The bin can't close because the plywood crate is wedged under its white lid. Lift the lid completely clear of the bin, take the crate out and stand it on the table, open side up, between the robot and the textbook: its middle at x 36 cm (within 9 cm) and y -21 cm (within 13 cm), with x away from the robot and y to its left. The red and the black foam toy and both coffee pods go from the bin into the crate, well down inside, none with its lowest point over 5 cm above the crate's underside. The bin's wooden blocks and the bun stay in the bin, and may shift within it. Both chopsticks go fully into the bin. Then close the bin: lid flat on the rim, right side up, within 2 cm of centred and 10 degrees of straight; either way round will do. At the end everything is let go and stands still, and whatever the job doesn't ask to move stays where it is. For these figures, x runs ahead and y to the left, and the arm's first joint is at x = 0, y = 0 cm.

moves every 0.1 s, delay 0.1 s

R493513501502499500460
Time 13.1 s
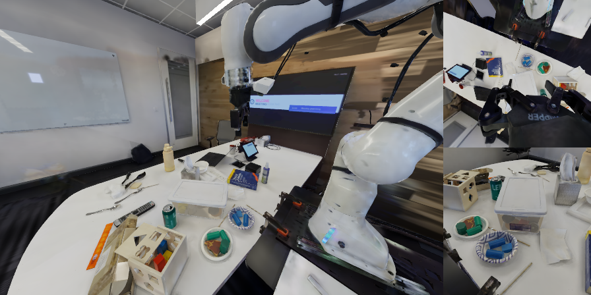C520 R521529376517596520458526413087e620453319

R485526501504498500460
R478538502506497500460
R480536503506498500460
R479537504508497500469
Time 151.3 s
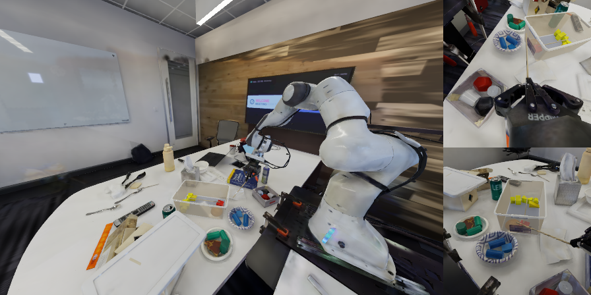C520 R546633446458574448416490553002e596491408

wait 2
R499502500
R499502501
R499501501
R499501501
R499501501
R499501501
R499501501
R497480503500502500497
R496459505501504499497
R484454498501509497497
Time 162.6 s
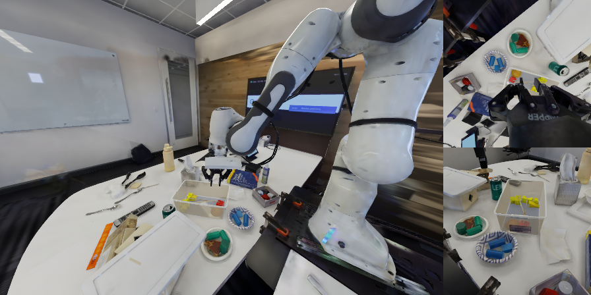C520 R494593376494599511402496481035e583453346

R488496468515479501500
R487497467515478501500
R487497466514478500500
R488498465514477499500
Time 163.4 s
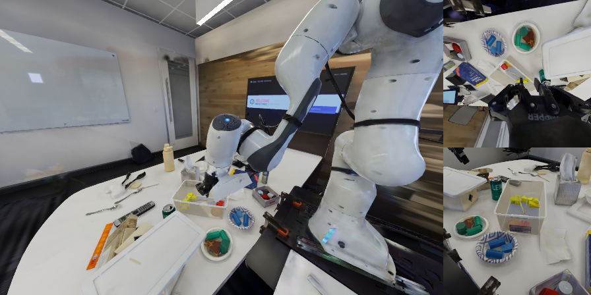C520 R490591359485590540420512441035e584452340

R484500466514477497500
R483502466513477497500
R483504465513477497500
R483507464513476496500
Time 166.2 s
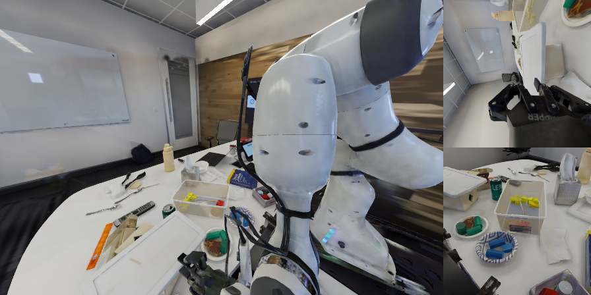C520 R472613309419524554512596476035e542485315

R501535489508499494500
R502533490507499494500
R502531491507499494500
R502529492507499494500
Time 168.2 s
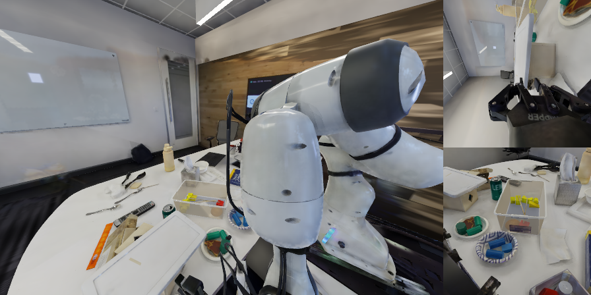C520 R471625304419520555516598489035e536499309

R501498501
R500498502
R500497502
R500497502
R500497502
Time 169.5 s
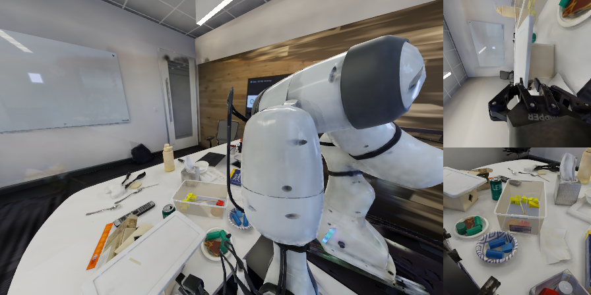C520 R471625305419521555517598488035e536498310

hold
R492504504
R485508509
R475510516
R466512519
R471511515
R480510508
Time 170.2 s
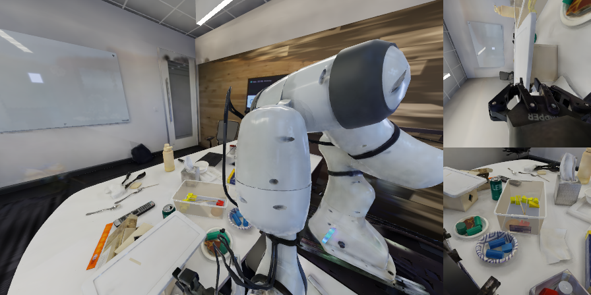C520 R466625310420522555517598487035e535498312

R488510501
R493510496
R494509495
R494508496
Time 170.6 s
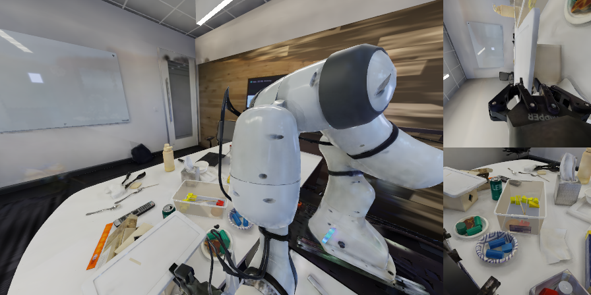C520 R464626311420522555518598487035e535499313

R495506498501499501464
R497503499501499501464
R499500499501500501467
R501500499500500500476
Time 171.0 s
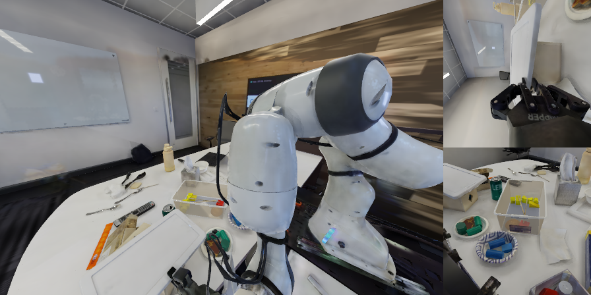C520 R462627311419520555517598488018e534501313

R502502499500500500481
R503504500500500499483
R503505500499500499485
R504505500499500499485
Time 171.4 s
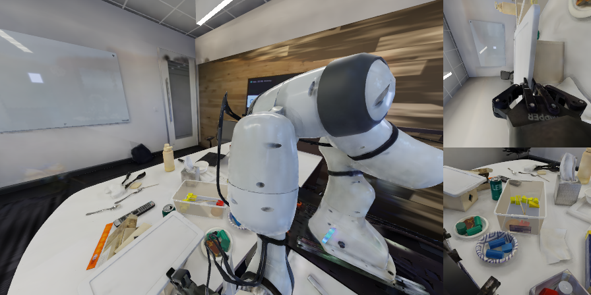C520 R462627310418519555516598489014e534501312

R504505500499500499485
R504505500
R504505500
R504505500
R504505500
R504481500
R504458500
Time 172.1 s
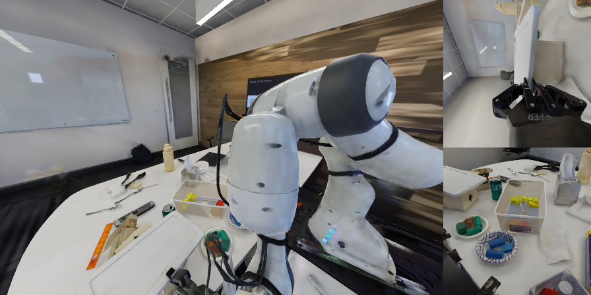C520 R462626310418519555516598489014e535499312

R505435501
R507417502
R511431504498501497490
R513451508499501498490
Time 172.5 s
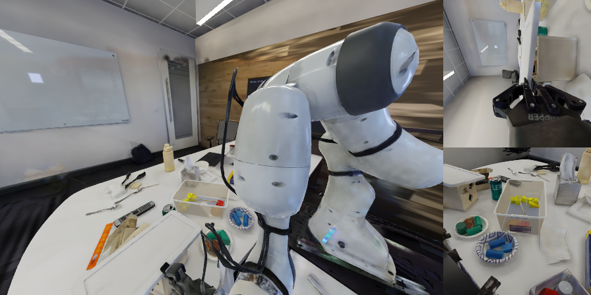C520 R459611308418519554515598489012e539491314

R515472511
R515487511
R514493510500502498490
R511492508499503498490
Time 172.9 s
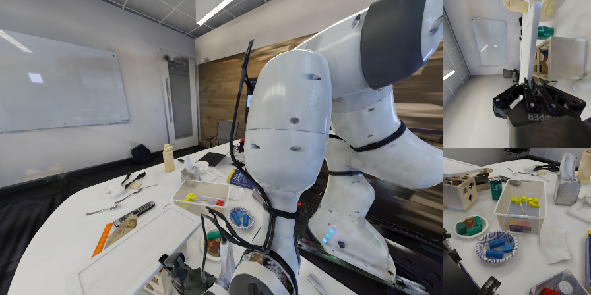C520 R461606309418520553516598489012e543483316

R508490507
R505490504
R502492502
R501497500
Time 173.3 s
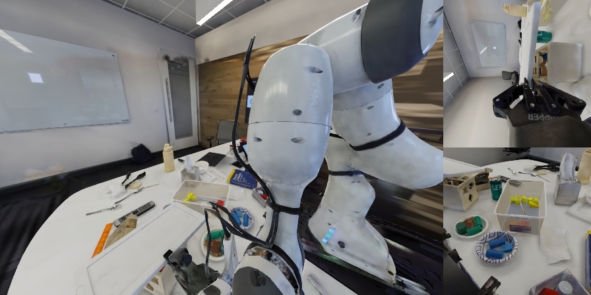C520 R463604310419521555517598488012e544482317

hold
R500503499
R499503499
R499503499
R499502499
R499502499
R499502499
R499502499
R499502499
R500499514498503499490
R502495529495507497490
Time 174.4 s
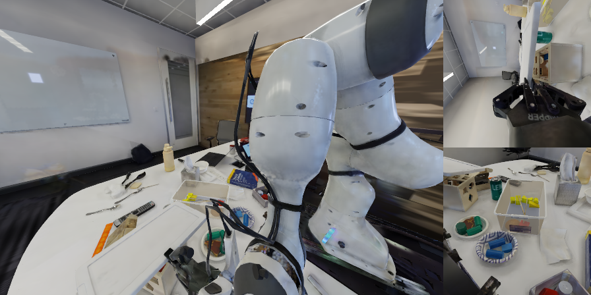C520 R463604311419521555517598488012e545480318

R503491542493510496490
R502488536494508497490
R504486539494509497490
R507487541493512496490
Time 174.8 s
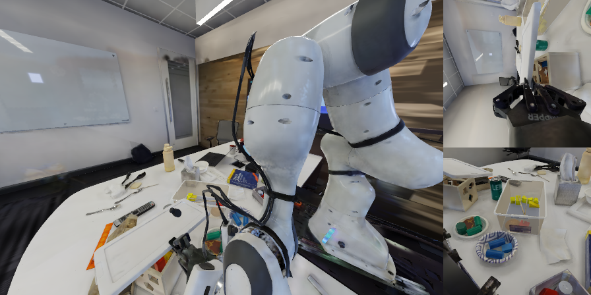C520 R463604322426528561520596480012e546477323

R509489539493512495490
R508489543493515495490
R508489546493517495490
R507490539495514496490
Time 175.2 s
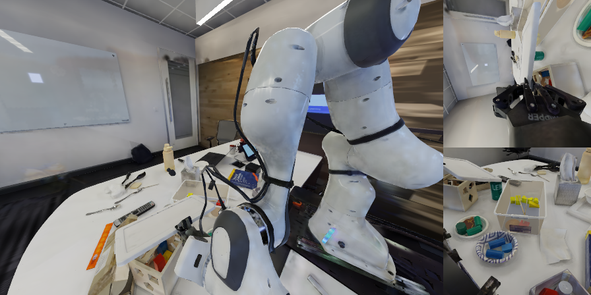C520 R465602334439537570521593469012e549474328

R506490540496515497490
R505491542496518497490
R503493534497515498490
R502494537497516498490
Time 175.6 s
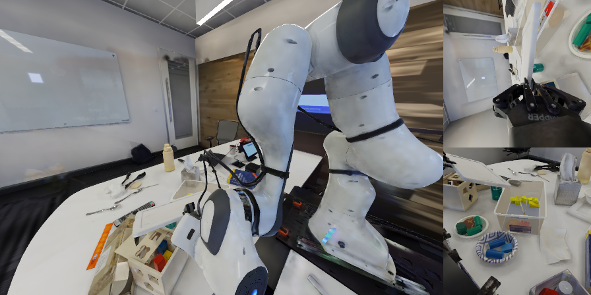C520 R468601345453542578518591462012e550472332

R502494541498518498490
R502495535499515499490
R501494539501517499490
R502494542502519499490
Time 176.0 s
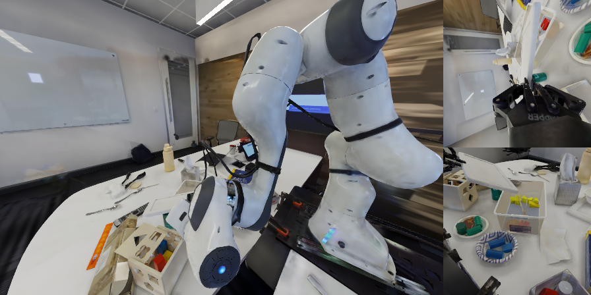C520 R469600356467545583513589457011e550472335

R502495537503516499490
R501495541505517499490
R503496545507518500490
R503497542507517500490
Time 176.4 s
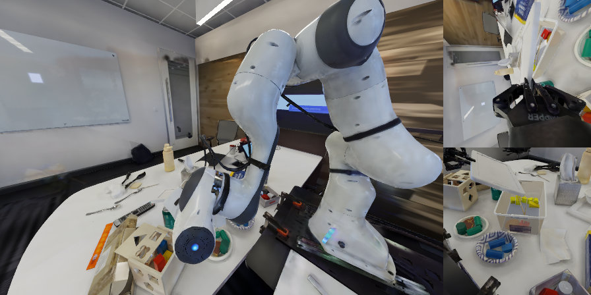C520 R470598367482544588506590456011e548473338

R503501545508517500490
R503504547508517500490
R504506551509517499490
R502505538508512499490
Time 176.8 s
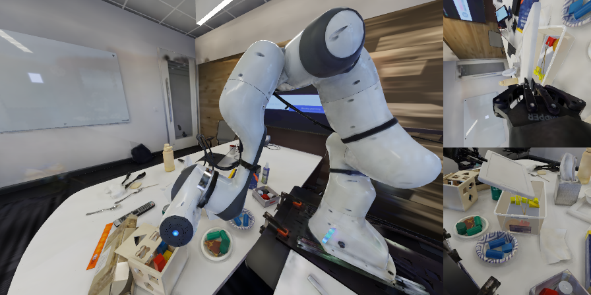C520 R472598379497540592499592460011e545477340

R501513534506509499490
R501517530505506500490
R502518529505504500490
R501518528505503501490
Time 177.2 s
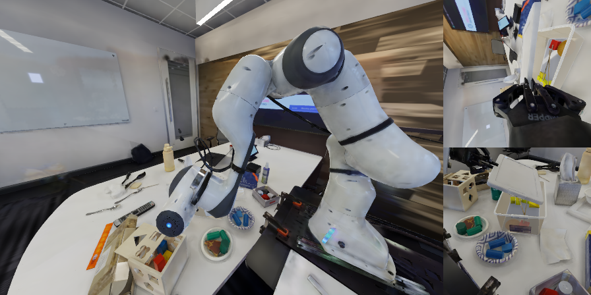C520 R473603388504538592498592462011e541482343

R499514523505502501490
R496513517505501502490
R495512511504500503490
R494511508504500503490
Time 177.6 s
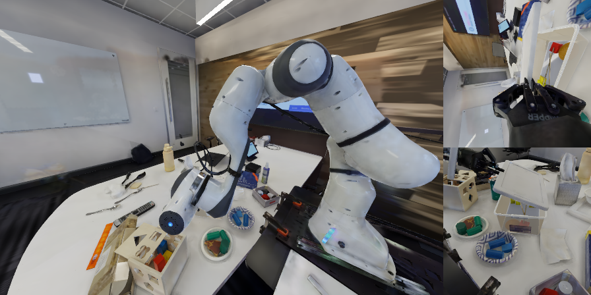C520 R474608392507537593499593463011e539485344

R495511507504499503490
R495510507504499504490
R495509507504499504490
R495509507504499504490
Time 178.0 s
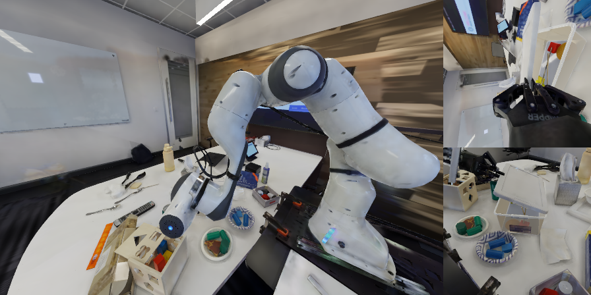C520 R474611392507537592499593463011e537488345

R495507507504499503490
R494504507504499503490
R494502507504499503490
R494500507504499504490
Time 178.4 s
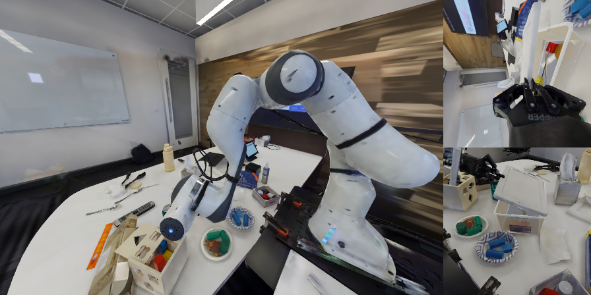C520 R474613392507537592499593462011e536489345

R495499507505499504490
R495499507505499504490
R497499506504499503490
R497498504503499502490
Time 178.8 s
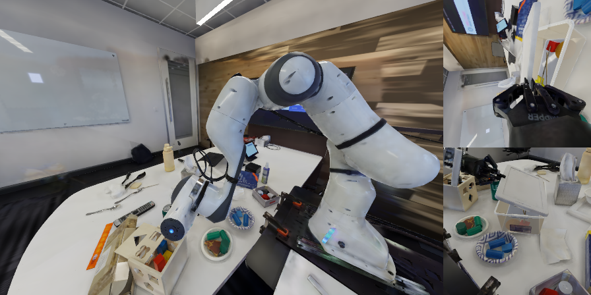C520 R473614394506536593497593464011e536490345

R498497501
R499497499
R501497498
R501498499
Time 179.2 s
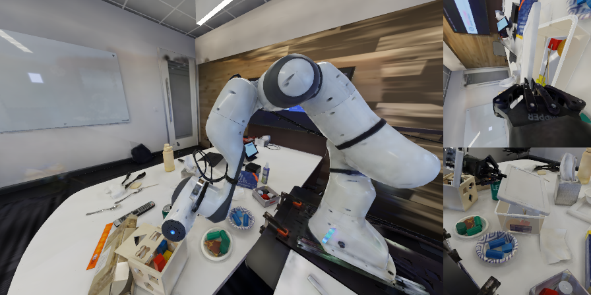C520 R472613394505535594496594466011e536490345

R502499500
R502499501
R502500501
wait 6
R502506500
R502512500
R501512500
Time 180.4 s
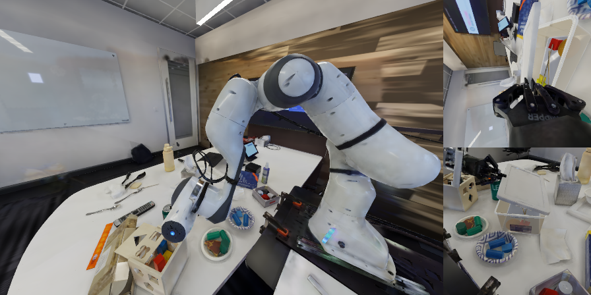C520 R473614394505534594496594466011e535491344

R500509500
R498506500
R497504500
R497504500500500500518
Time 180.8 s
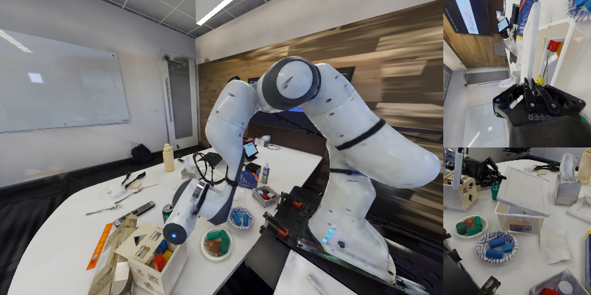C520 R474615394505534594497594466011e535492344

R497504500500500500518
R497504500500500500518
R497504500500500500517
R497502500500500500509
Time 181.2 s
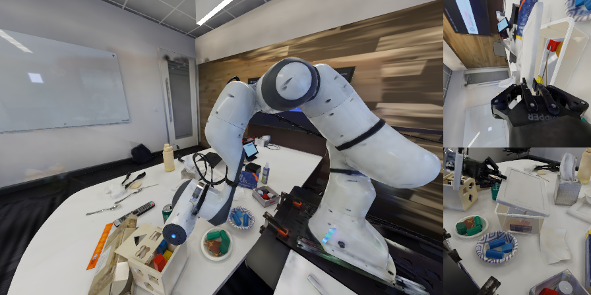C520 R473616394505534594497594466029e535492344

R498500500
hold
R500498500
hold
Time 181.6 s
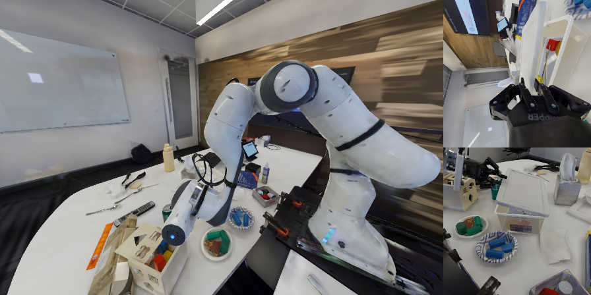C520 R473616394505534594497594466030e534494344

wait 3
R499506496498501500500
R497514493496503499500
R497521491495503499500
R498526489494503499500
R499529489493502499500
R499531488493502500500
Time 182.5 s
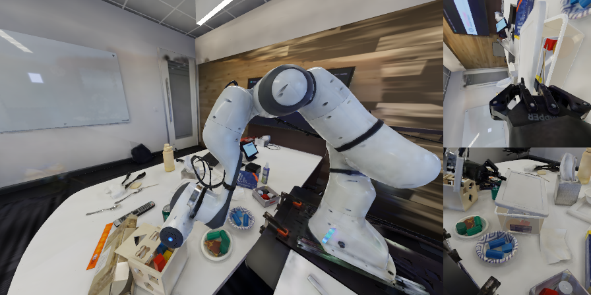C520 R472620393506535593497594465030e533496344

R499527488494502500500
R499522488495502500500
R499519488495502501500
R500518488495503501500
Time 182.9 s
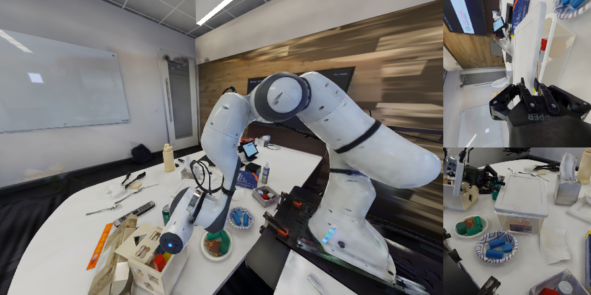C520 R472625391506537593498593463030e531499344

R500511484493503501500
R500505481492503501500
R499487479488502501500
R500471478484502501500
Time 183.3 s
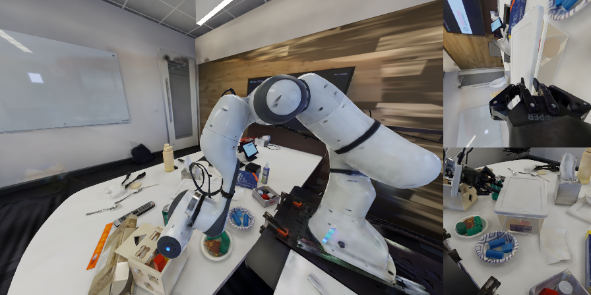C520 R471626387507539592496592461030e532498344

R501456479481501501540
R505446481479501500540
R509443483478500500540
R511443483478500500540
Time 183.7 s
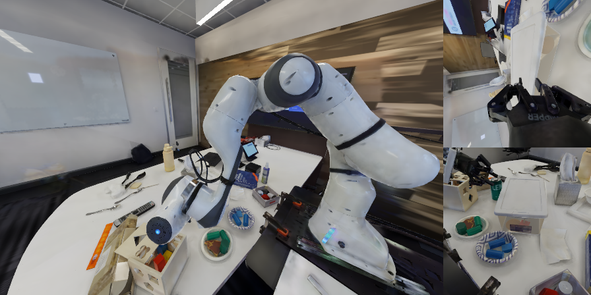C520 R468614382507553585493585448049e538487345

R513460487484499499538
R513477491489499499530
R513493493493498498521
R512504493494499498512
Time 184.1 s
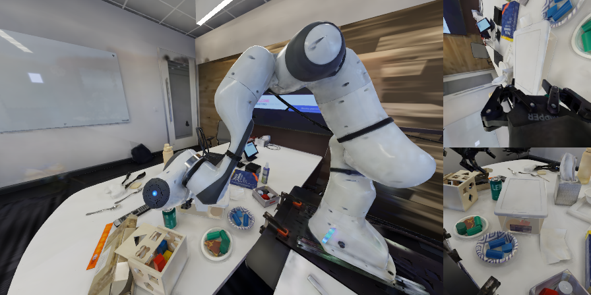C520 R468602380506560580492580440083e546477347

R510506494494499498500
R507504495494499499500
R505501497495499499500
R503497499
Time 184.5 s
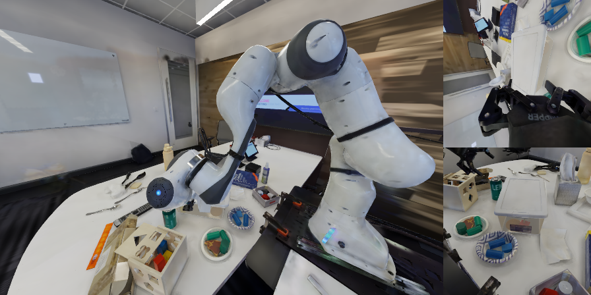C520 R470605378506563577494577437087e547476348

R502496499
R501497499
hold
hold
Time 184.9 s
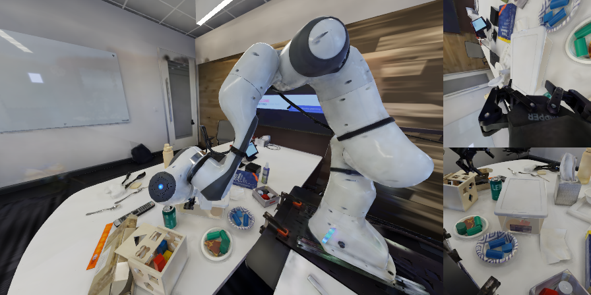C520 R471603378506565576494576436087e548475348

hold
hold
hold
hold
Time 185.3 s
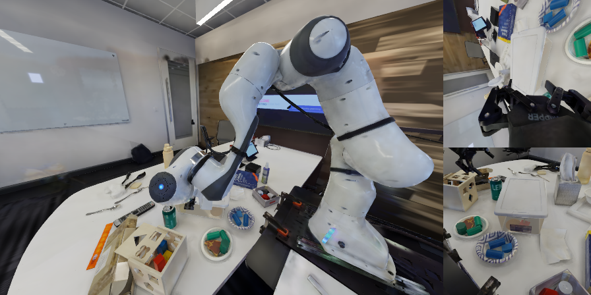C520 R471603378506565576494576436087e548474348

hold
hold
hold
hold
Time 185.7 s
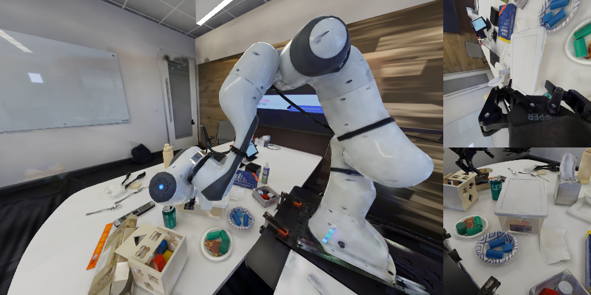C520 R471603378506565576494576436087e548474348

hold
hold
hold
hold
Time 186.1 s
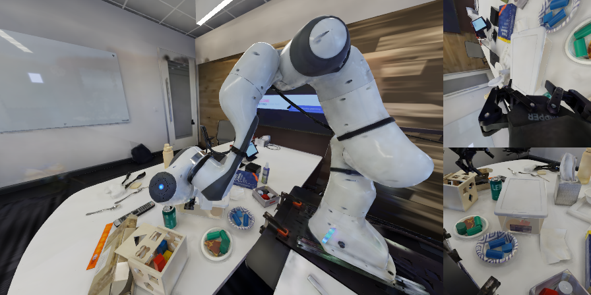C520 R471603378506565576494576436087e548474348

done
